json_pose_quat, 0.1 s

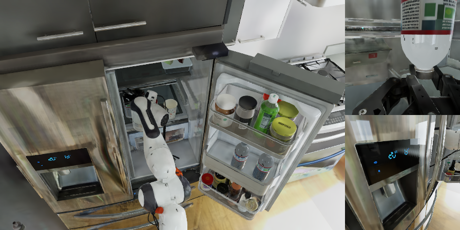R 913 85 218, 86 50 -10, -51 86 0, 29. Camera -257 52 1235, 67 -13 -73, -20 -98 0
{"arm": {"position": [0.913, 0.085, 0.218], "rotation": [0.649, -0.195, 0.714, 0.176], "gripper": 0.029}}

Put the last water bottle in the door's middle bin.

{"arm": {"position": [0.905, 0.081, 0.219], "rotation": [0.651, -0.195, 0.713, 0.175], "gripper": 0.000}}
